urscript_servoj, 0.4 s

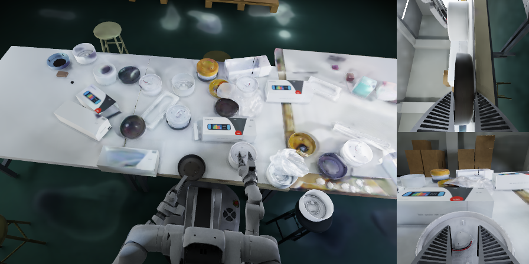R joints -108 1 3 -131 -3 -38 10, 573 -218 105, 93 8 -34, 9 -100 0, 49. L joints 124 26 12 -99 79 -5 35, 405 127 20, 91 -41 0, 0 0 -100, 36. Camera -112 25 1411, 53 3 -85, 10 -99 2
servoj([-1.8819, 0.0205, 0.0457, -2.2946, -0.0601, -0.6607, 0.1743]) # right
rq_move(152) # right
servoj([2.1636, 0.4618, 0.2123, -1.7302, 1.3791, -0.0810, 0.6157]) # left
rq_move(178) # left

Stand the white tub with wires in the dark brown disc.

servoj([-1.8836, 0.0226, 0.0440, -2.2954, -0.0631, -0.6588, 0.1693]) # right
rq_move(150) # right
servoj([2.1627, 0.4582, 0.2164, -1.7280, 1.3824, -0.0787, 0.6169]) # left
rq_move(138) # left
